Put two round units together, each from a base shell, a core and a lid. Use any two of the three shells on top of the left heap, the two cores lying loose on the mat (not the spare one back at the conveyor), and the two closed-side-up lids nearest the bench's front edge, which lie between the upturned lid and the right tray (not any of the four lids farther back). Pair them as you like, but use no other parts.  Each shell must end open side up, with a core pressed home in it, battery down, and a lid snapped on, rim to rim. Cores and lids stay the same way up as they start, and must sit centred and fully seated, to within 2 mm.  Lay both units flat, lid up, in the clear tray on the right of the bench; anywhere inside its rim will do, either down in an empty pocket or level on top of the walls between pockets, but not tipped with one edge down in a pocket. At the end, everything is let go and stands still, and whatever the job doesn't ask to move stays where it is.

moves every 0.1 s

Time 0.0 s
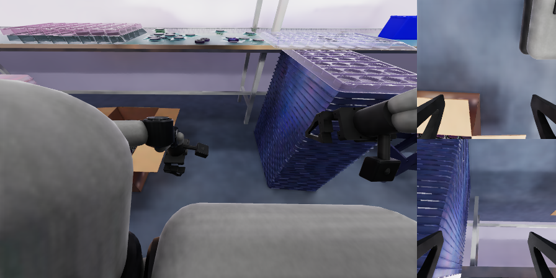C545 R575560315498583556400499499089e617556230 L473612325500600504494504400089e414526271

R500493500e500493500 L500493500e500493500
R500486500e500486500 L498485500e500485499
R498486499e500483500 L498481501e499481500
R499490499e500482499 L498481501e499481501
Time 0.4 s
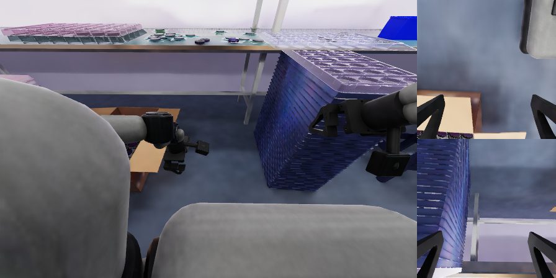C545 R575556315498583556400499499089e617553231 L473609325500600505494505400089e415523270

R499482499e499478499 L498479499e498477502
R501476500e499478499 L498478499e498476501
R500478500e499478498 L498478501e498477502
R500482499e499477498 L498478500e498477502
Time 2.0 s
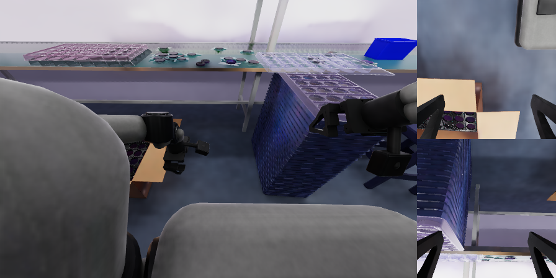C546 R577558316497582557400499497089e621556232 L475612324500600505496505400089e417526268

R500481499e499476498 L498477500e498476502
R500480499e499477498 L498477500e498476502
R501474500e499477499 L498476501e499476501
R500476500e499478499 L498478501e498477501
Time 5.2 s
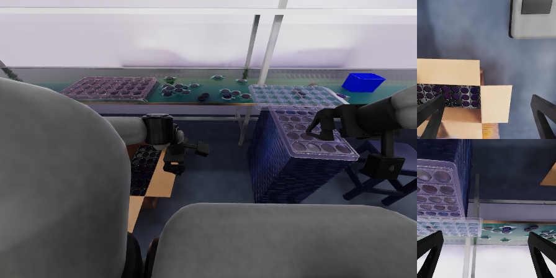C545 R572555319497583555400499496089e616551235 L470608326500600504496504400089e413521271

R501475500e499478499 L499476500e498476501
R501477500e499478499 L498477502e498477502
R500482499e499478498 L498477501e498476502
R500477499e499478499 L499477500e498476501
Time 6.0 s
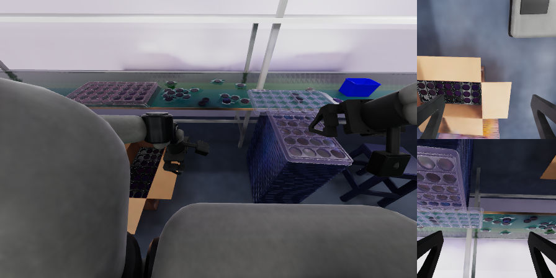C545 R578555316497582557400499497089e622553232 L476608324500600504496504400089e418522268

Re499498498 L498498500e498497501
Re499498498 L499498499e498497502
L499498500
L498498500
L498499500
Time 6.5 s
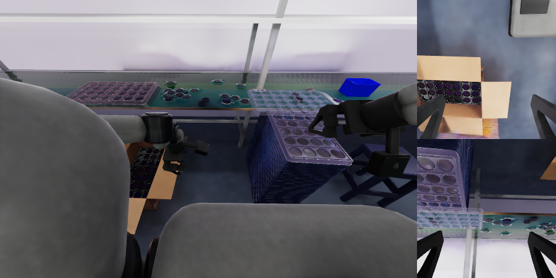C545 R578555316497582557400499497089e622553232 L475608324500600504496504400089e418522267

hold
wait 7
Re500499500
R501499502500501501500e500499501
R502499504500502502500e501499502
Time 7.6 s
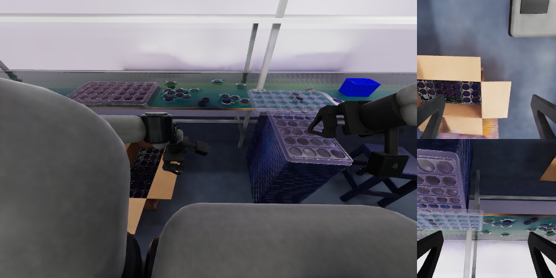C545 R578556316497583555400498497089e622553232 L475608324500600504496504400089e418522267

R502498506499503503500e501499503
R502495508500503504500e501498505
R503495510500503505500e502499506
R504494512500505506500e502499507
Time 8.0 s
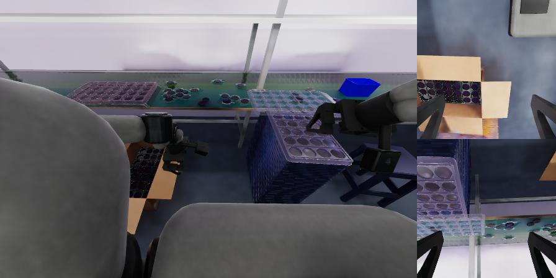C545 R580557319494585553400492502089e622553234 L475608324500600504496504400089e418522267

R505492514500506507500e502499507
R504492515500506507500e502498509
R505492517499507508500e503498509
R505491518499507509500e503498510
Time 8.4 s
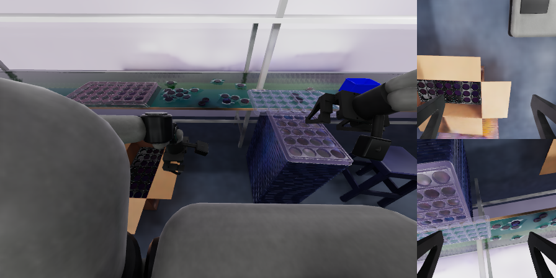C545 R581557325490586550402482512089e623553237 L475608324500600504496504400089e418522267

R506491519500507510500e503498511
R505490520500507510500e503498511
R505489521499508510500e503497513
R504488522499508511500e503496514
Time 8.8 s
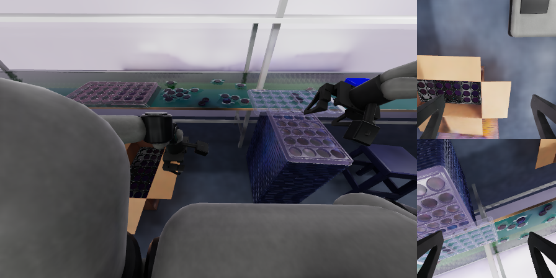C545 R583557333483587547408469523089e624553242 L475608324500600504496504400089e418522267

R503488522499508511500e502496514
R501489523498508512500e502496515
R499488524498508512500e502494516
R498486524498508511500e502493516
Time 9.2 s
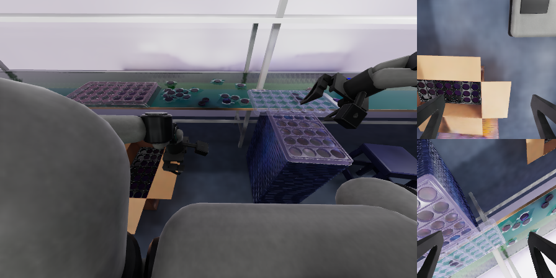C545 R584557341474587543417457536089e625551248 L475608324500600504496504400089e418522267

R497487523498507511500e501493516
R494487523498506511500e501492516
R492488523497507511500e500491517
R489488522496507510500e500489517
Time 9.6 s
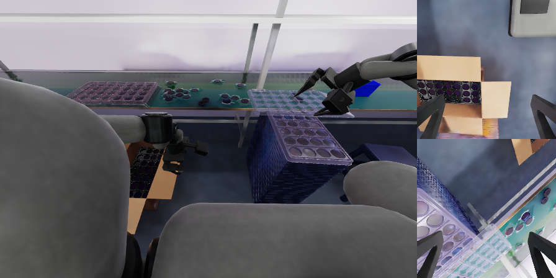C545 R581557350464585538429449548089e626549254 L475608324500600504496504400089e418522267

R488488521496506509500e499488517
R486488520496505509500e499488517
R483488519496505508500e498487517
R481490517496505507500e497485516
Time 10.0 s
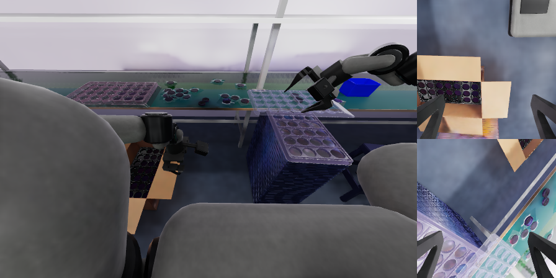C545 R574558356457585531439447559089e625545261 L475608324500600504496504400089e418522267

R479490514496505506500e497484515
R478492512495505504500e496483515
R477495510495504503500e495482515
R476495508495503502500e494481514
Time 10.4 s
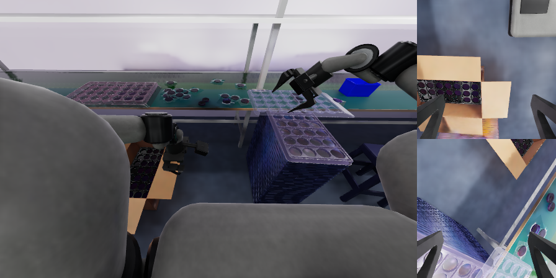C545 R565561359454586523446452569089e623539266 L475608324500600504496504400089e418522267

R477496506495504501500e494481513
R477497504495504500500e493480511
R478499501495503498500e493479510
R480501499496503497500e493479509
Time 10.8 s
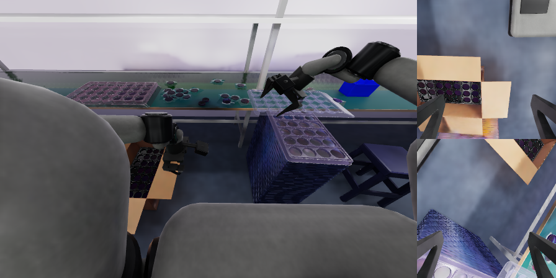C545 R556565358456589514449462577089e621532271 L475608324500600504496504400089e418522267

R482502498497504496500e493479507
R485505496496504495500e492479506
R487506494497503494500e492479505
R490506494498503493500e492480503
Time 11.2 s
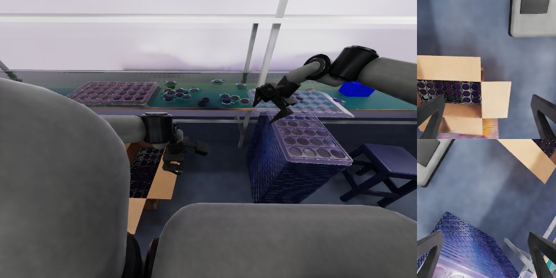C545 R551572354464593508450474582089e618525273 L475608324500600504496504400089e418522267

R493506493498504493500e492480502
R496507493498504493500e492480501
R499507493499504492500e492481500
R502506493500504491500e492482499
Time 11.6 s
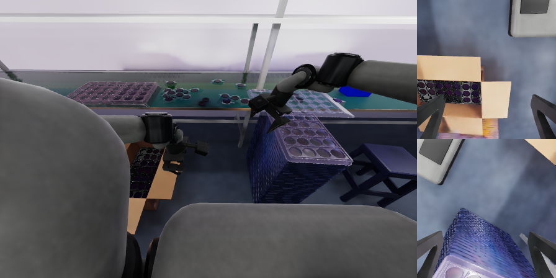C545 R550579348475597503452485587089e615518273 L475608324500600504496504400089e418522267

R503506492500503491500e493483499
R505506493500503492500e493484498
R507505494501503492500e493485498
R509504496501503492500e494486497
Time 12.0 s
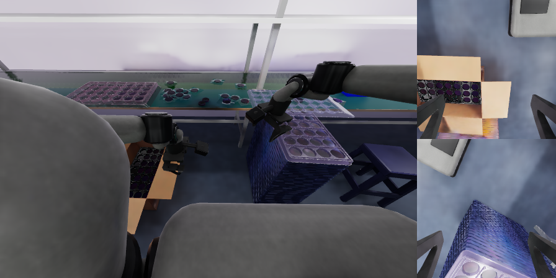C545 R553585342487599500455494589089e613513272 L475608324500600504496504400089e418522267

R509503496502503493500e494487497
R509502497502502494500e495488497
R509500498502502494500e496490497
R507499500502502495500e496491498
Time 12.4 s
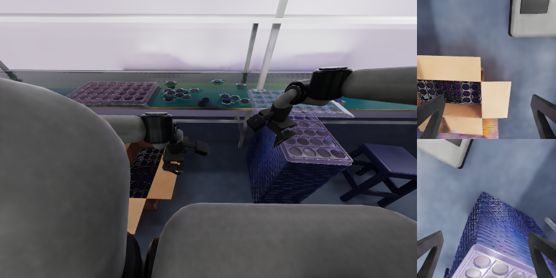C545 R557588339495600499457499590089e611510271 L475608324500600504496504400089e418522267

R505499500502501496500e496492499
R504498501502501497500e497494499
R503495504503501498500e498496499
R501495505e499497500
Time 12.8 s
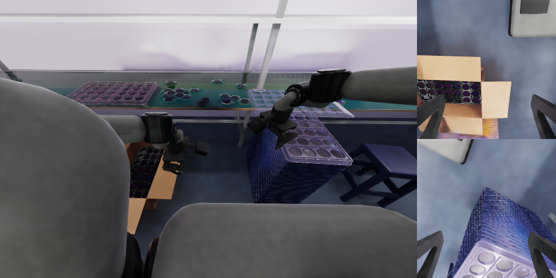C545 R558589338499600499459500591089e610508270 L475608324500600504496504400089e418522267

R500496504
R500496504
R500495504
R499495504
R500496503
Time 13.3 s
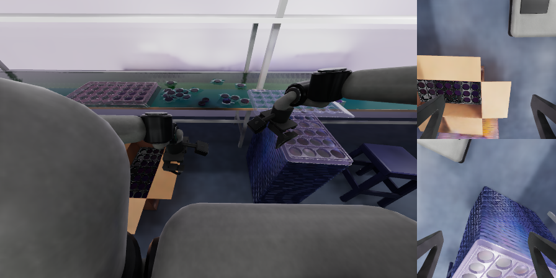C545 R559589339499600500459499591089e610508270 L475608324500600504496504400089e418522267

R500497502
R499498501
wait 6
L499494508500501500500
L498489515499502500500
L496480531499505500500
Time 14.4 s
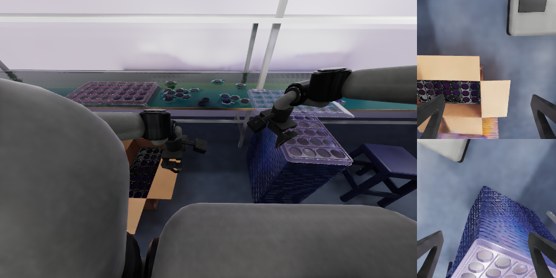C545 R558588339499600501459499591089e610508270 L474607326500600501494501400089e419521268

L497473542499507500500
L496470546499508501500e510488516
L496471544499508501500e511490517
L498474537500506500500
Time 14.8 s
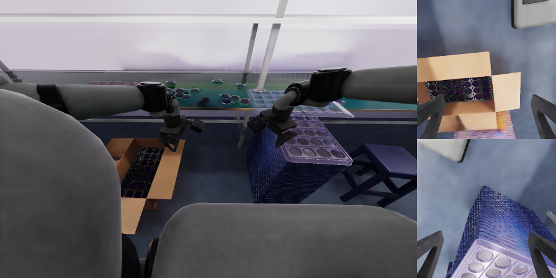C545 R558588339499600501459499591089e610508270 L471597343499600499484499401089e422518273

L501480528500505500500
L502489514
L503494507
L502496503
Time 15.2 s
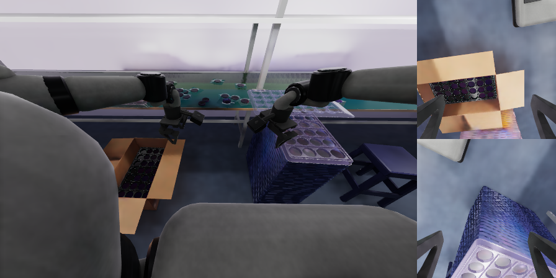C545 R558588339499600501459499591089e610508270 L471594347499600498481498402089e423518276

L501496503
L501496503
L501496503
L501496502
L500497502
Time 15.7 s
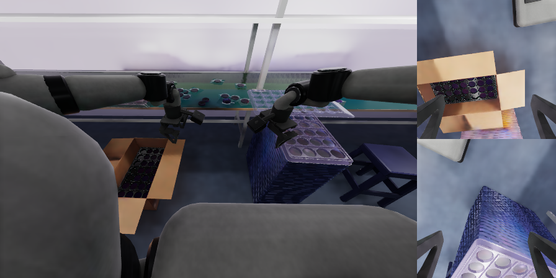C545 R558588339499600501459499591089e610508270 L471594348499600498481498402089e423518276

L500498501
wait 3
B505500500
B510500500
B515500500
B518500500
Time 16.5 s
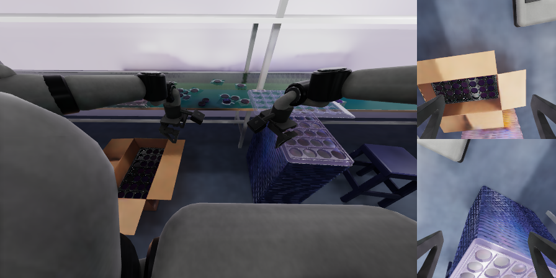C545 R557589339499600501460499592089e608509270 L470594349499600498480498402089e421519277

B520500500
B520500500
B520500500
B520500500
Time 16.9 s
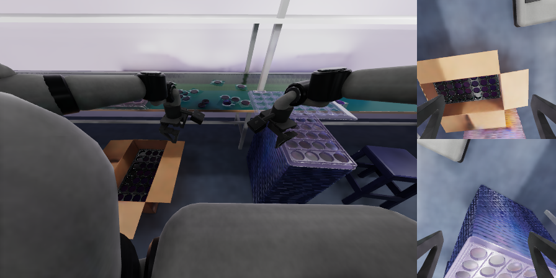C544 R556587342499600501461499592089e606507273 L469592353499600498479498402089e419517282

B520500500
B520500500
B520500500
B520500500
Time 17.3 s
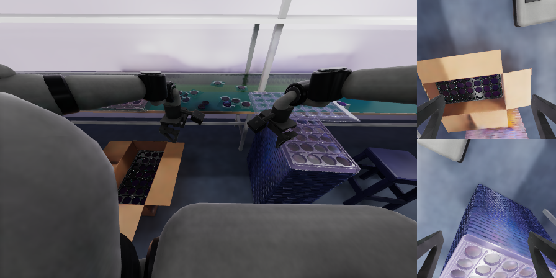C545 R557591341499600501459499591089e609511272 L470596351499600498480498402089e422521279

B520500500
B520500500
B520500500
B520500500
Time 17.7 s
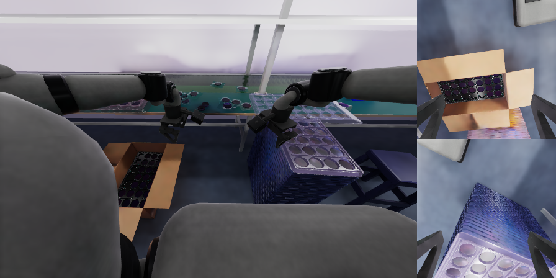C546 R557591339499600501460499592089e608510269 L470596349499600498480498402089e422521277

B520500500
B520500500
B520500500
B520500500
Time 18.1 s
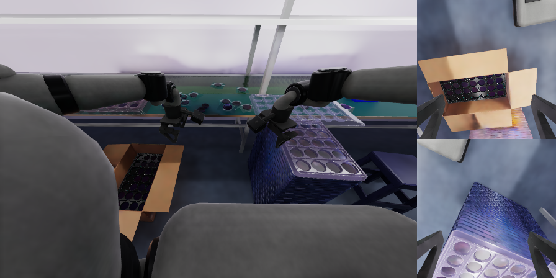C545 R557590339499600501460499592089e608509269 L470595350499600498479498402089e421520278

B520500500
B520500500
B520500500
B521500500
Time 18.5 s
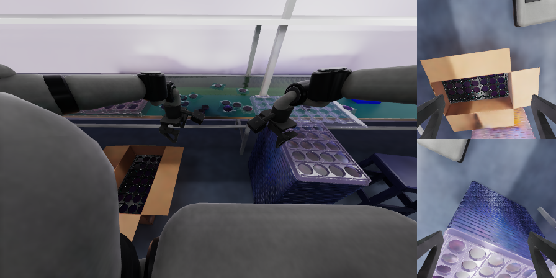C545 R553587341499600501458499591089e605507273 L466593349499600498482498402089e418517277

B521500500
B521500500
B520500500
B520500500
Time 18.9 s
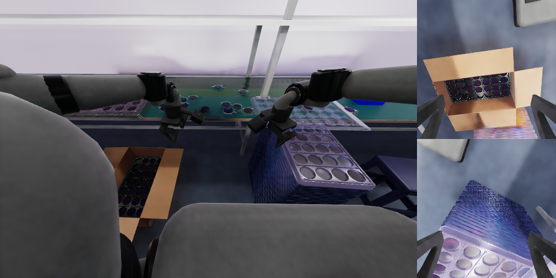C545 R558589341499600501461499592089e608509271 L471594352499600498479498402089e422519281

B520500500
B520500500
B520500500
B520500500
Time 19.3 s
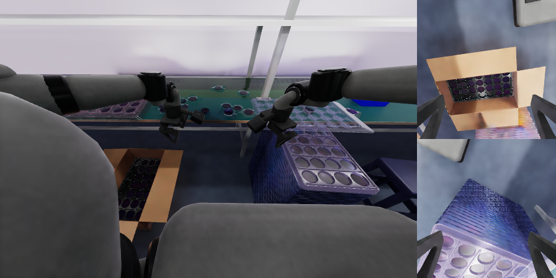C546 R556591340499600501460499592089e606510271 L469596351499600498479498402089e420521280

B520500500
B520500500
B520500500
B520500500
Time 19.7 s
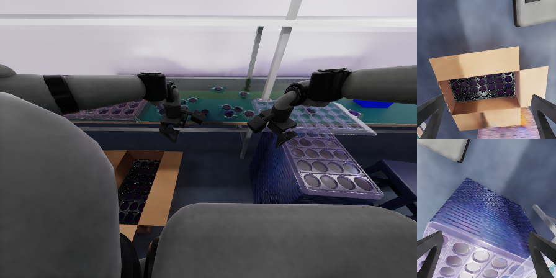C545 R556590341499600501460499592089e607510272 L469595351499600498480498402089e420520280

B520500500
B520500500
B520500500
B520500500
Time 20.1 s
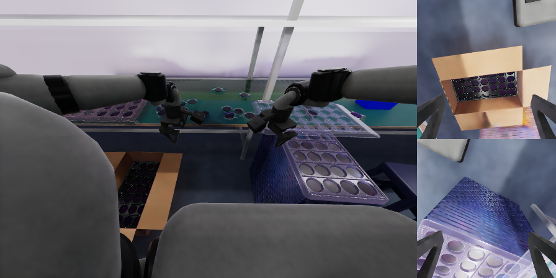C545 R557591339499600501460499592089e608510270 L470596350499600498480498402089e421521278

B520500500
B520500500
B520500500
B520500500
